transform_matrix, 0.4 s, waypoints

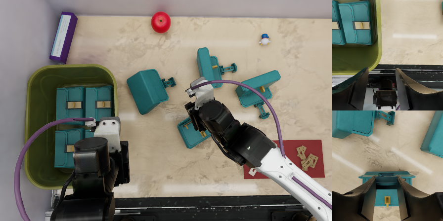R 392 76 152, 56 35 -75, 51 -86 -2, 34. L 240 313 257, 36 1 -93, 4 -100 0, 41. Camera 307 199 870, 12 -4 -99, -1 -100 4
right matrix: 0.649 0.510 0.565 0.392 0.372 -0.860 0.349 0.076 0.663 -0.016 -0.748 0.152; gripper: 0.034
left matrix: 0.934 0.035 0.355 0.240 0.032 -0.999 0.013 0.313 0.355 -0.001 -0.935 0.257; gripper: 0.041

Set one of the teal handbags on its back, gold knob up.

right matrix: 0.688 0.122 0.715 0.418 0.096 -0.992 0.077 0.064 0.719 0.015 -0.695 0.167; gripper: 0.000
left matrix: 0.934 0.035 0.355 0.239 0.032 -0.999 0.013 0.313 0.355 -0.001 -0.935 0.257; gripper: 0.040
